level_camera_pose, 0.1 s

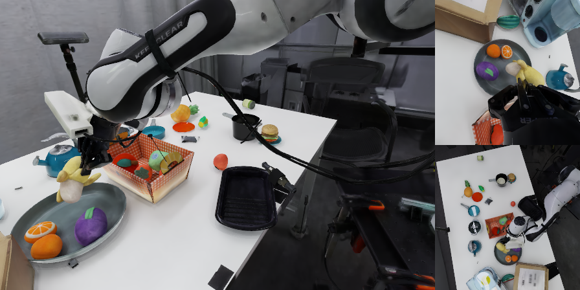R -331 325 465, -50 86 -8, -67 -33 67, 9. Camera 459, -1 49 87, 100 2 0
R417581366450586492433467567009

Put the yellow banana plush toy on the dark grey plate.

R413589364446584491438468572000
